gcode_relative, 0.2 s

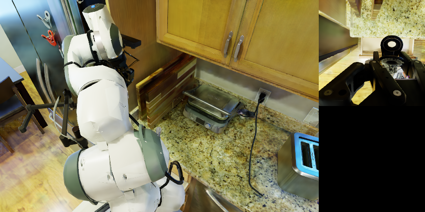R 274 355 493, 25 0 -97, 3 -100 1, 33. Camera -203 -220 1051, 55 45 -70, 62 -78 -1

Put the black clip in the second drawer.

G91 G1 X13.1 Y-12.0 Z-53.4 A-3.4 B2.2 C-2.6 S0.0
